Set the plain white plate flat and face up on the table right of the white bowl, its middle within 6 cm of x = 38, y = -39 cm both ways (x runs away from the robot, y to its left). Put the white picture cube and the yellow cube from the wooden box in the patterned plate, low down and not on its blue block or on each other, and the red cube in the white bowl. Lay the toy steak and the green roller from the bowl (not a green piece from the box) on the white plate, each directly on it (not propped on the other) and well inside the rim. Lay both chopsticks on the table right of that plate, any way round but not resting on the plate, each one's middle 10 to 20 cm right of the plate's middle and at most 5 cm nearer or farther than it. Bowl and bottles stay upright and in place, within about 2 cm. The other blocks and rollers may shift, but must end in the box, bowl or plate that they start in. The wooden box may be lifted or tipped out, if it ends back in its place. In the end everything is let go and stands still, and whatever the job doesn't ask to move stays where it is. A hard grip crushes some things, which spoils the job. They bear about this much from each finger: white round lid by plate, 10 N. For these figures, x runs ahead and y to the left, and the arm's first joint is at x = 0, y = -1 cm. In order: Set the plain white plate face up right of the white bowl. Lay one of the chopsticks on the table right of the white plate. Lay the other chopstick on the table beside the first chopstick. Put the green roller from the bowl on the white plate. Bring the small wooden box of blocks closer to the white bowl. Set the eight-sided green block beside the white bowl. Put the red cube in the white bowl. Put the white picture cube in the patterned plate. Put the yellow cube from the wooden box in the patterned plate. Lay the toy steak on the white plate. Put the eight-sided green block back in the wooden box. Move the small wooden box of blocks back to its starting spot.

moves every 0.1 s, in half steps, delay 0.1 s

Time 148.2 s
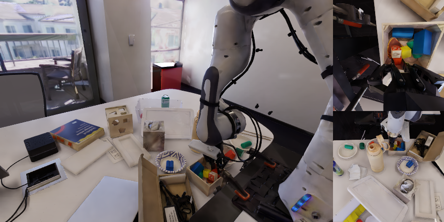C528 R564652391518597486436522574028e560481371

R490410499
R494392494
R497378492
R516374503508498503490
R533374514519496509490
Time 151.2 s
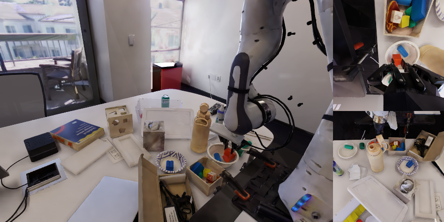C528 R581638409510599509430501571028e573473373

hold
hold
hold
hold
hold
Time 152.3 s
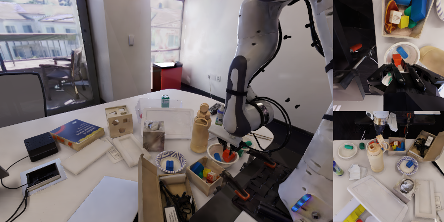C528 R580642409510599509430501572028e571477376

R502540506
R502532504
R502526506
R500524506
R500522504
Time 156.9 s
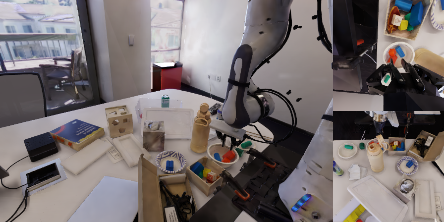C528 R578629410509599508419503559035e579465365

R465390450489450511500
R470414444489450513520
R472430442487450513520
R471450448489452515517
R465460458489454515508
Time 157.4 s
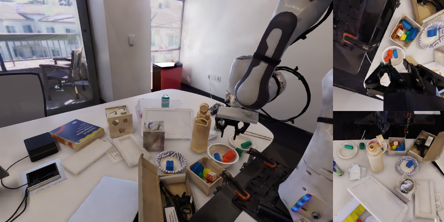C528 R573614402503600504404502529055e597454349

R466476464491452513500
R468486468491448511500
R472502468491448509500
R474514470490450507500
R474528474492450506500
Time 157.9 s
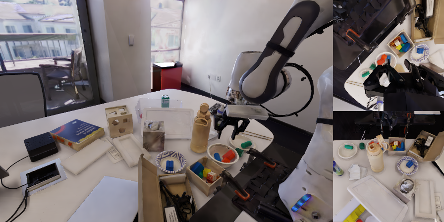C528 R567611394495600496400494498055e606452347

R475540480494448504500
R477560487498444504500e275536462
R478580495500438502500e247556468
R474598496500436502500e236576481
R469614492498438502500e241592497
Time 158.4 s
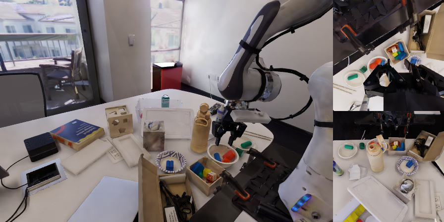C528 R564615389491599490403489477055e592454346

R471624488496442500500e262600511
R475624490496450500500e291604523
R486608499498462496500e335592527
R497590514500474494500
R504566526502484494500
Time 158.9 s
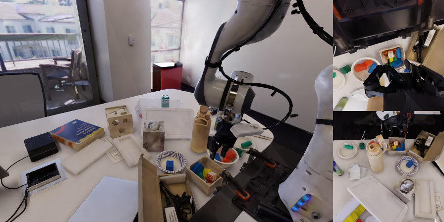C528 R559630383491598484413484453055e568463345

R502546530502488496500
R502536528504492496500
R504532526504494496500
R504530524504494496500
R505532522504494496500
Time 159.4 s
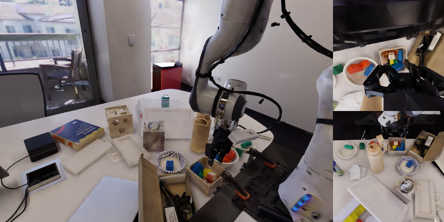C528 R558635383492598483416484448055e559469347

R508528524504496496500
R510524525
R510518525
R510514525
R510512525
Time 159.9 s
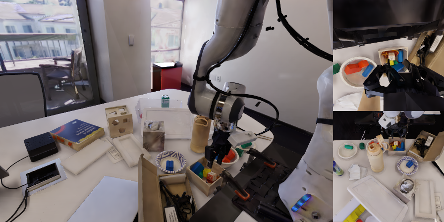C528 R557637383492598483417484446055e557471348

R510512523
R509512521
R507510516
R505506510
R502502506
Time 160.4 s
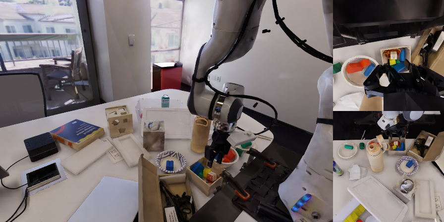C528 R558639386493598484417485446055e555473349

hold
R500496500
R500494500
R500496498
R500496498
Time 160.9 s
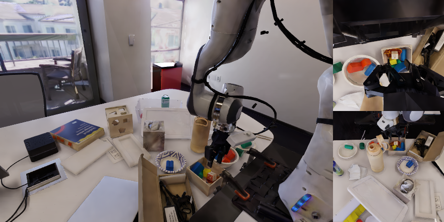C528 R559639386494599484417486446055e554474349

R498496496
R498496496
R498496496
R498496496
R494512496500498502492
R490530497502496502492
R492546497502496502495
R498556498
R504556504
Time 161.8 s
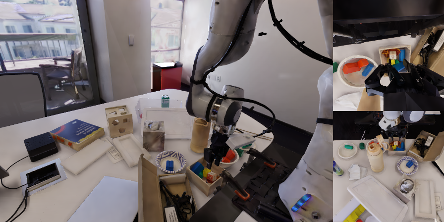C528 R556642384492599486418485445048e552476349

R506554506
R505550508
R501542508
R500538506
R498536506
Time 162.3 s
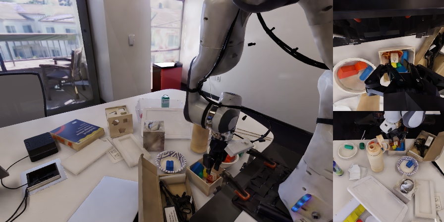C528 R557648384494599487418487444048e547482350

R498536504
R500530504
R500526504
R500520504
R500518504
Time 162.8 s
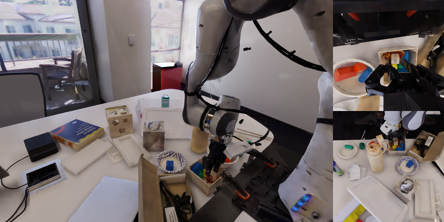C528 R557650384494599487418488444048e545484350

R500516504
R504516500
R508514495
R508510495
R504506496
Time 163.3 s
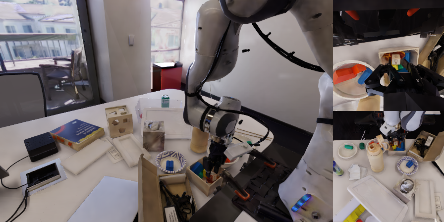C528 R558652384493599486418486445048e545485351

R500504498
hold
R500502500500500500460
R500502500500500500460
R500502500500500500460
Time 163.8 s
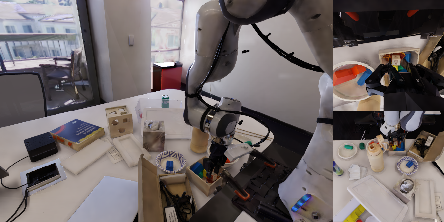C528 R558652384493599485418486445035e545485351

R500502500500500500465
R500502500500500500471
R500502500500500500471
R500502500500500500471
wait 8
R502488498
R504476496
R504460494
R506442494
R506420494
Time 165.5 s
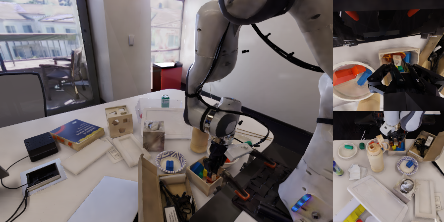C528 R558652383493599485419486444030e546484351

R506402496
R480392507506508500490
R459390517510512499490
R437404524512516499490
R426420529514518499490
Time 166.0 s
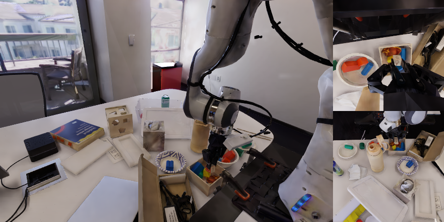C528 R553639388493599488417488446030e553475348

R426436531516518499490
R449454523512514497490e527472476
R446470530512514497490e509488483
R438482536512518497490
R423488543514520497490
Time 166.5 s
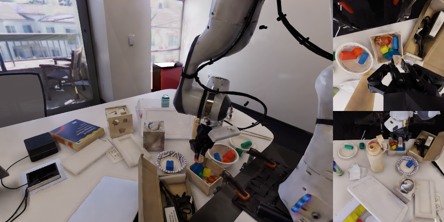C528 R540633393492600495412491453030e555471344

R438494534514514497490
R436506534514514495490
R434516536516516493490
R425522545516518493490
R440518538514514495490
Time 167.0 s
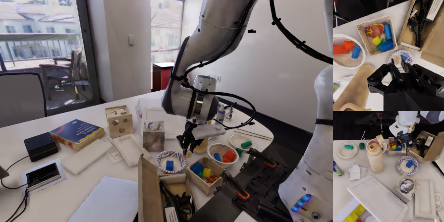C528 R527634399492600501408493460030e551475343

R438522540514514495490
R440522540516514495490
R438520540516514495490
R442516536514512495490e465542484
R454510531514510495490e473532486
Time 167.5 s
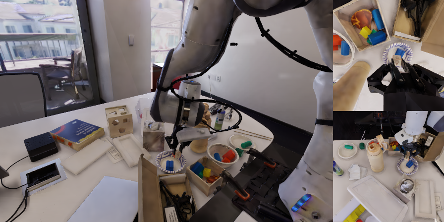C528 R516640405495600506406497467030e543484341

R462506529512508497490
R465502524510508499490
R467498522510508499490
R471496520510506499490
R473494518510506499490
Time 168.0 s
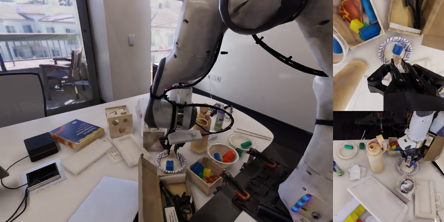C528 R512643408495599509405498470030e540489341

R473494516510506499490
R473494516508506499490
R477492514508504497490
R481488511508504497490
R487486511508504499490
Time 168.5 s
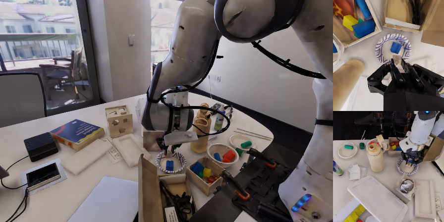C528 R509645409496599510404499472030e538491340

R489484509506504500490
R491482511506502500490
R491480511506502500490
R493482508506502500490
R496486502
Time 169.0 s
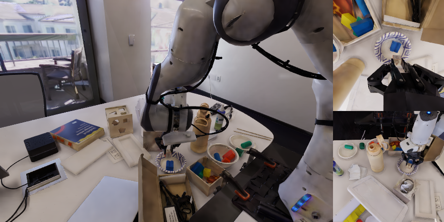C528 R508644410496599513404500472030e538492339

R498492498
R502494498
R506496498
R506496498
R506498498
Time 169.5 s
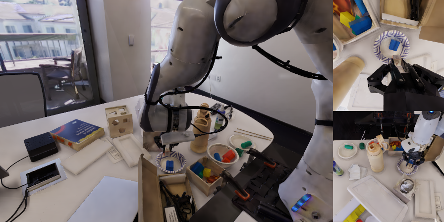C528 R507643410496599514404500473030e538492338

R506498496
R504498496
R502496496
R500496496
R498496498
